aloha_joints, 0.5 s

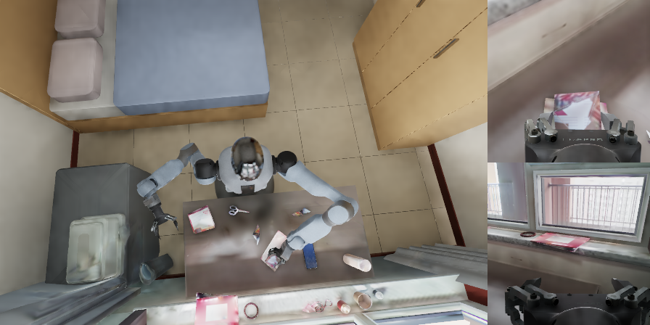R joints -93 71 102 117 27 -29 -74, 303 -458 271, 90 34 -26, 36 -93 2, 103. L joints 125 53 -56 -106 -109 3 -6, 525 121 59, 44 -40 -81, -68 -74 -1, 73. Camera 259 -37 1634, -24 2 -97, 10 100 0
[2.177, 0.922, -0.981, -1.842, -1.903, 0.050, -0.111, 0.70, -1.617, 1.245, 1.774, 2.046, 0.468, -0.513, -1.290, 1.00]

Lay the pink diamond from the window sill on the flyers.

[2.293, 0.953, -0.982, -1.785, -1.875, -0.019, -0.132, 0.68, -1.617, 1.245, 1.774, 2.046, 0.468, -0.513, -1.290, 1.00]
